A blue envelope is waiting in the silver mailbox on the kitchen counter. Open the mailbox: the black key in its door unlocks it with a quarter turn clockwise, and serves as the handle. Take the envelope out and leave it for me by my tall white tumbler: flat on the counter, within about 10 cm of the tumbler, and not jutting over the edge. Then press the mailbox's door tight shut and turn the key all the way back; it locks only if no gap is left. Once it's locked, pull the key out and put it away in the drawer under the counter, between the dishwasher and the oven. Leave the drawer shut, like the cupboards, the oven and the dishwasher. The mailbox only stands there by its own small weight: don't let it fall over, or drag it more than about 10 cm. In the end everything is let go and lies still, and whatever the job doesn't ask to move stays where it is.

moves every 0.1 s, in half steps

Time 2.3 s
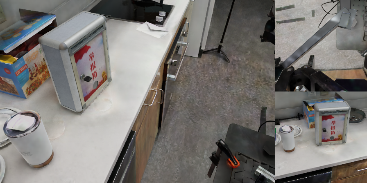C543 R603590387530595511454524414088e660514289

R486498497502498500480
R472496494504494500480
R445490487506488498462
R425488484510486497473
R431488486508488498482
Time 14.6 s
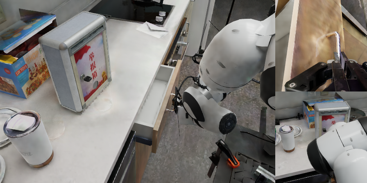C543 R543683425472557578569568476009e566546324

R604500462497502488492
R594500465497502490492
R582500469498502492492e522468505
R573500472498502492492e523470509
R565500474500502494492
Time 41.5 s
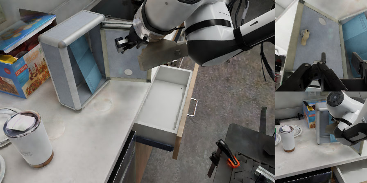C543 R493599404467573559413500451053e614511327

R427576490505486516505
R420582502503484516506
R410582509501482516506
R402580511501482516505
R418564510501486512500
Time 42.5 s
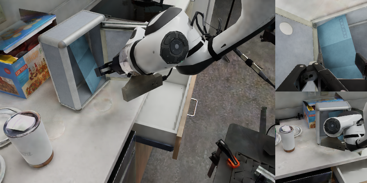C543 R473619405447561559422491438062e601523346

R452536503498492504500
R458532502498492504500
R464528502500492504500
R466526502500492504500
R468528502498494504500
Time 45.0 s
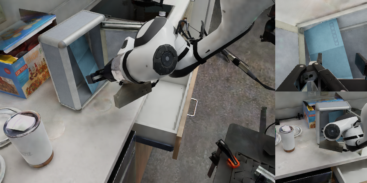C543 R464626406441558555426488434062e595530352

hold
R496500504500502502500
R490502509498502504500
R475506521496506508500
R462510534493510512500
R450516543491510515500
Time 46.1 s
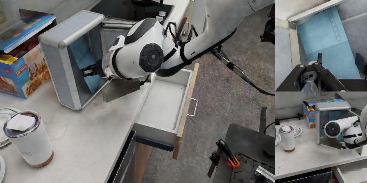C543 R456628414439556557424482437062e590538357

R469514522
R477514515
R487512511
R493512510
R501512512494504500500
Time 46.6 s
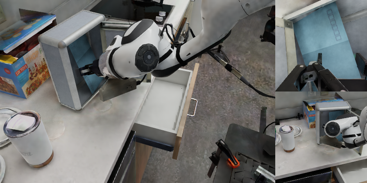C543 R453629417439555557424482437062e588541358

R507512512494506500500
R512510507492516496494
R518508501492526494494
R522504495492532492487
R528502490493536490492
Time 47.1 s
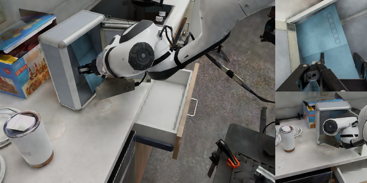C543 R454629417445558560419480445051e587541357

R529502488495530490494
R538500492497530490493
R544500494495530490492
R544500494495530488492
R542500492495528488489
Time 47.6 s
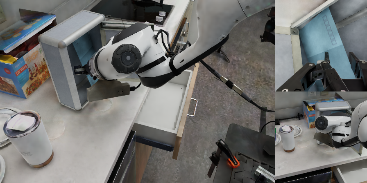C543 R455629416456561566411481458039e585540354

R542502492497526488493
R538502494497520490495
R538506498498516492500
R534506500498512492500
R532506500498510494500
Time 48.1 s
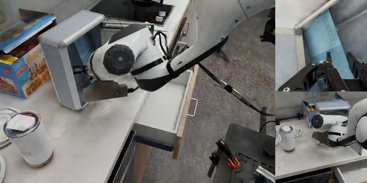C543 R456628415461562568409482464033e585539352

R532506498498510494468
R532506498498510494468
R530506500498508494470
R522504501500506496480
R512502501500502498490
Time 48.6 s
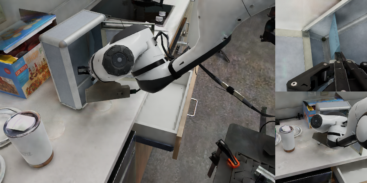C543 R460629415466563570406485468003e586538352

hold
R496498494
R492498494
R492498496
R494498498
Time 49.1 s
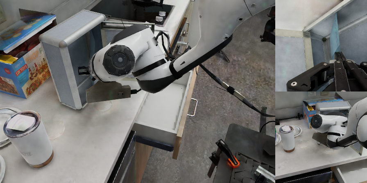C543 R461629415466563569407485468003e586537352

R496500502
R496500502
R496500502
R496500502
R496500502
R496500502
R496500502
R496500502
R496500502
R496500502
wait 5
R500496500
R502488498
R508474494
R513460489
R527458475502498492498
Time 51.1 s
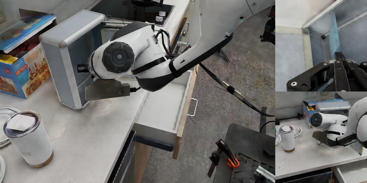C543 R460626415466563569407485468003e587536351

R540462460503498488498
R555474437505500484498
R568486422505500482498
R575490410505502484498
R579490406505502486498
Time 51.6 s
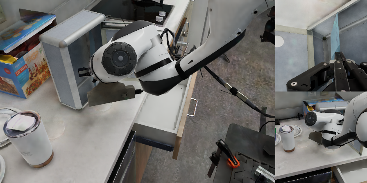C543 R465623405469565569406491466003e589530346

R570490428505502490498
R571488438506504494498
R569488448504506498498
R566488452504506500498
R562488455504506500498
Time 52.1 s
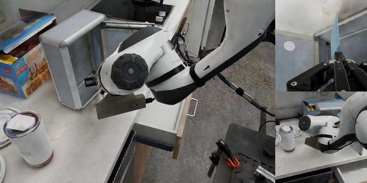C543 R472623394471565570407496465003e593524340

R556488461502506500498
R550488465502506500498
R545488472502506502498
R543490474502506502498
R541492476502506502498
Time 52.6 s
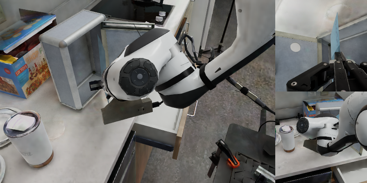C543 R476622390471565570406496465003e596521336

R539492474502506502498
R537492476502506502498
R533492480502506502498
R529492484502506502498
R525492489502506502498
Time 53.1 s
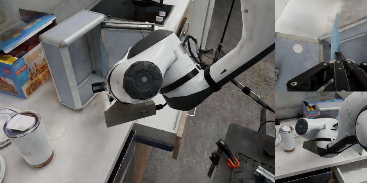C543 R478622388471565570406496465003e597520334

R526492491502506502498
R522492493
R516494495
R508496498
hold
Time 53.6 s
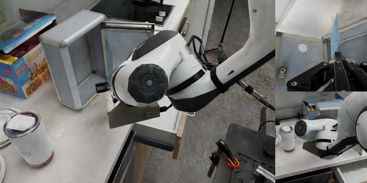C543 R481621387473564571406496467003e599518333

hold
R496502500
R496502500
R496502500
R496502500
R496502500
R496502500
R496502500
R496502500
R498504496502496498498
R500504492504494494498
R503504482507488488498
R509504473511482479498
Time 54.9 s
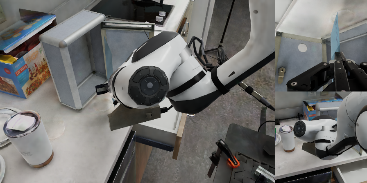C543 R481621385473564571406497466003e599518332

R516504463516474471498
R522502457520470465498
R528496454524466463498
R530492454526464461498
R532488454526464461498
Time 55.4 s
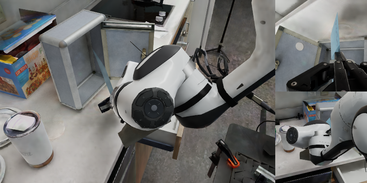C543 R484624375474564573415521451003e599517329

R532486456528462460498
R530486456528462462498
R530488456528462462498
R530488456528462462498
R528488456528462460498
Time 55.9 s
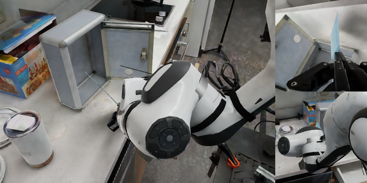C543 R488624365473560575435546439003e601515324

R528486456528462460498
R526486457528462460498
R526486457526462463498
R526488457526462463498
R524486459528462462498
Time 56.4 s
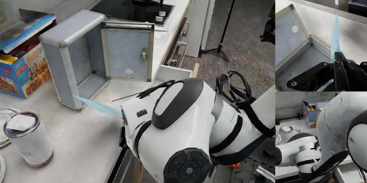C543 R492625356471558576462566436003e603514320

R520486463528462462498
R512486467528462462498
R507484474528462462498
R499484480528462462498
R495484484528462462498
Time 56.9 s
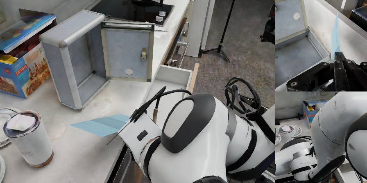C543 R494625349468554578493580441003e604513317

R491486486528462462498
R489486487528462464498
R479488487530464462498
R469492486530464462498
R443498487530466462498
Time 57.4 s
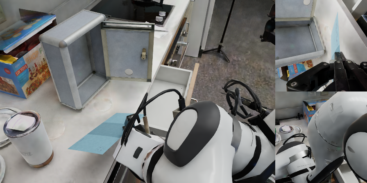C543 R493623346465550579520586454003e604513316

R419506486528468460498
R397518490526472465498
R384528494524476467498
R396532500519480475498
R398548506517484481498
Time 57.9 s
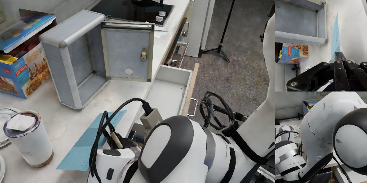C543 R480624343462545581545585473003e593519319

R400558509515486485498
R422548508511490489498
R432558508510492495498
R440562509510494501498
R450560509508494504498
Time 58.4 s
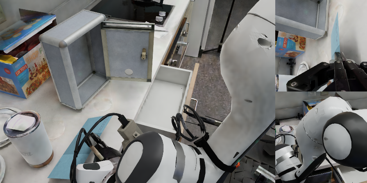C543 R470633344461542582550584480003e582528322

R458560508506496506498
R466546506504496506498
R470532504502496506498
R474518503502496506514
R476508503502498506512
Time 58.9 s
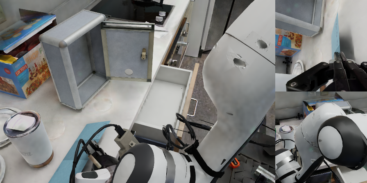C543 R468640345461541582550585481009e577532323

R478504503502498506510
R478504503502496504500
R480504503
R480506503
R482506503
